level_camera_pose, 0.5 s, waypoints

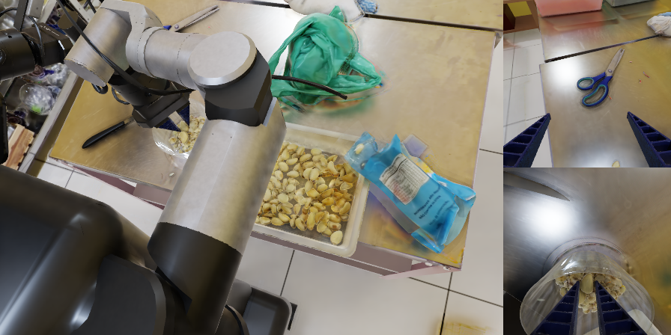R -292 700 347, 1 100 0, 82 -1 58, 22. L -495 617 553, 49 57 66, 81 -3 -58, 103. Camera 743, -18 93 31, 98 19 0
R427675337501600500582499558022 L376654388549557566581497442103

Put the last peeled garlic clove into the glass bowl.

R430661335500600500582500558023
